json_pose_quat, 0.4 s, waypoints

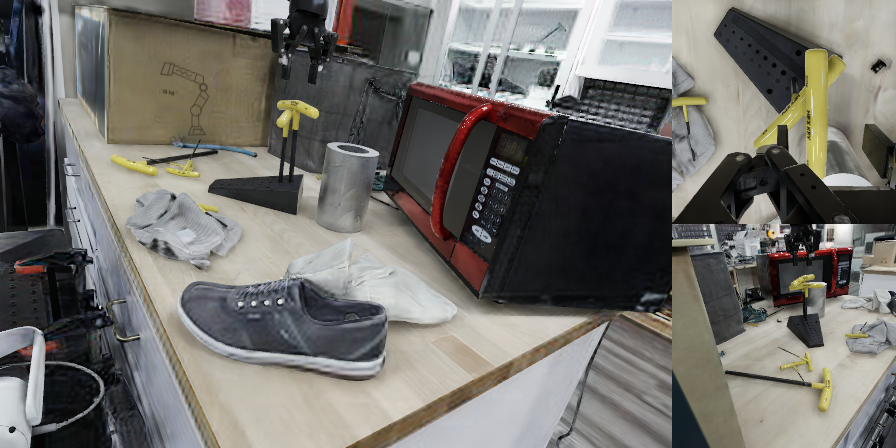R 600 80 257, -2 0 -100, 100 0 -2, 58. Camera 141 -653 306, 60 71 -37, 79 -59 17
{"arm": {"position": [0.600, 0.080, 0.257], "rotation": [0.008, -0.708, -0.707, 0.008], "gripper": 0.058}}

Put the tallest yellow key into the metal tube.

{"arm": {"position": [0.599, 0.071, 0.206], "rotation": [0.002, -0.690, -0.723, 0.003], "gripper": 0.036}}
